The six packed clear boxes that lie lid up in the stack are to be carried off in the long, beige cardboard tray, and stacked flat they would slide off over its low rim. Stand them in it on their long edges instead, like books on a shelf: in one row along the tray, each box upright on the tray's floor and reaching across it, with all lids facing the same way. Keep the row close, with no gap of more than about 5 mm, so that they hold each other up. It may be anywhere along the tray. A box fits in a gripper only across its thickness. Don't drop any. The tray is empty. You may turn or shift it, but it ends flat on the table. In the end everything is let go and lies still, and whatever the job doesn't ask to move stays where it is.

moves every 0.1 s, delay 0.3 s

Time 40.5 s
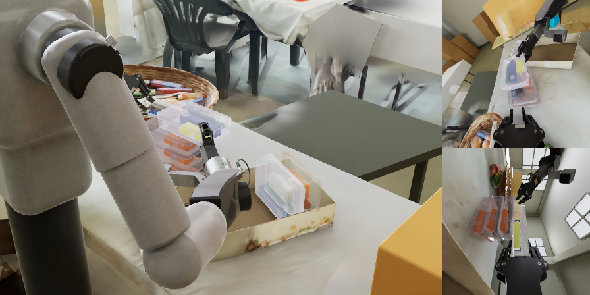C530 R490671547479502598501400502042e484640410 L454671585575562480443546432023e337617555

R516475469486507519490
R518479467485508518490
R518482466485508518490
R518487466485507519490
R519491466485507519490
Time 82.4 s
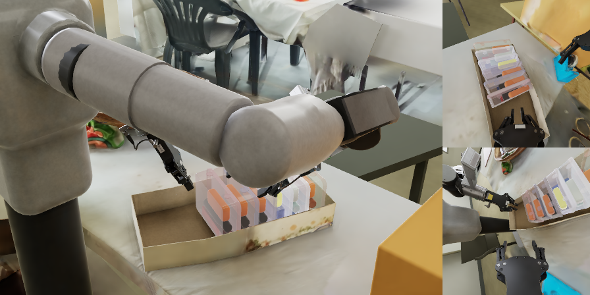C530 R511655471435569533575565511070e511583387 L483676504552584483504477403028e384636558

L499494501500501499509e501492509
L498500497e502494507
L499500498
L498501497
L498501496
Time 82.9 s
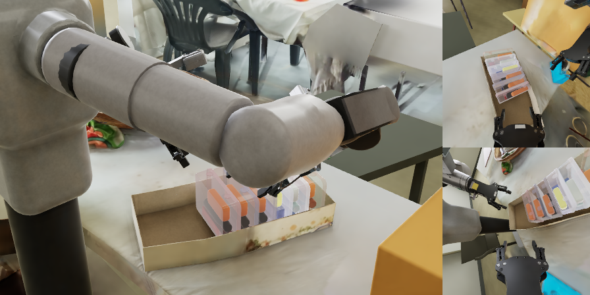C530 R511655471435569533575565511070e511583387 L482664508553583483504477403070e384633561

L498501497
L499501498
hold
hold
hold
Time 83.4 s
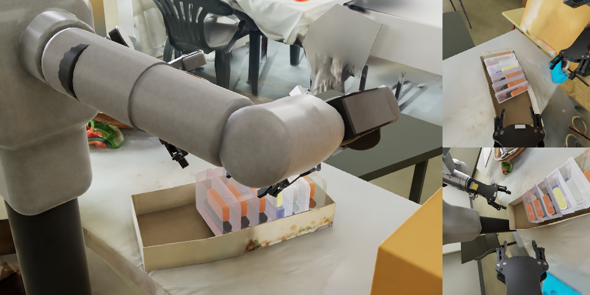C530 R511655471435569533575565511070e511583387 L482664508552583482503477403070e384632562

hold
hold
hold
hold
hold
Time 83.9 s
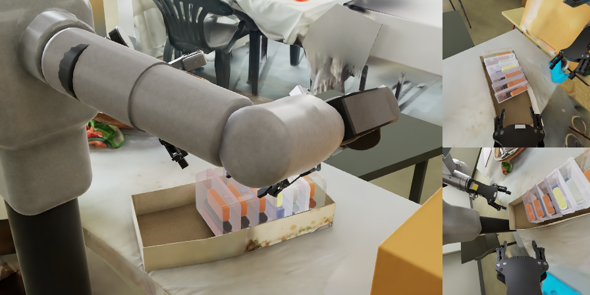C530 R511655471435569533575565511070e511583387 L481665508552583482503477403070e384632562

hold
hold
hold
hold
hold
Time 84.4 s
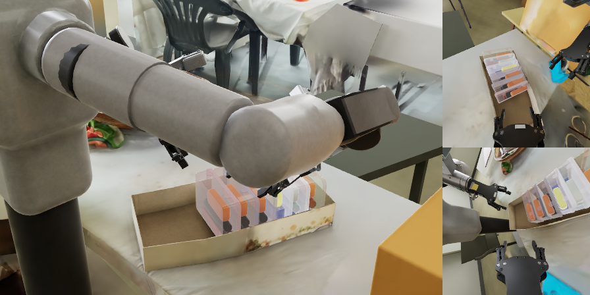C530 R511655471435569533575565511070e511583387 L481665508552583482503477403070e384632562

hold
hold
hold
hold
hold
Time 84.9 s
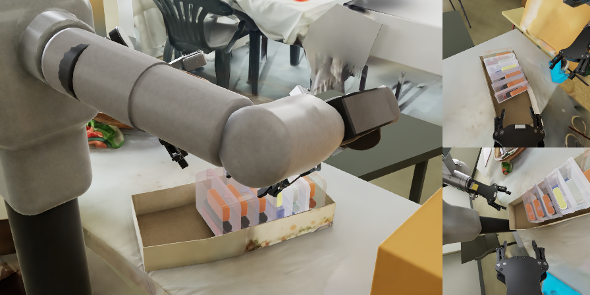C530 R511655471435569533575565511070e511583387 L481665508552583482503477403070e384632562

done
